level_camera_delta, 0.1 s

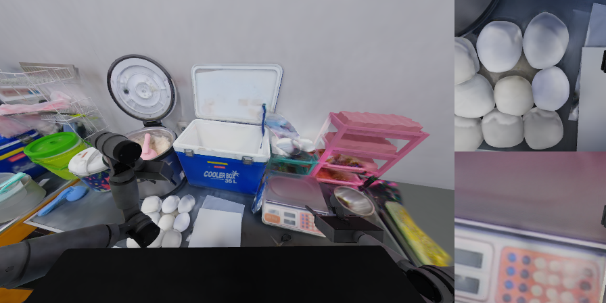R 405 553 271, 2 59 81, 100 0 -2, 92. L -285 474 349, 5 95 30, 99 -2 -10, 91. Base. Camera 746, 0 64 77, 100 0 0

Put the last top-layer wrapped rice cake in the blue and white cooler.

R500500500500500500500 L464539484495491502501 B500500500
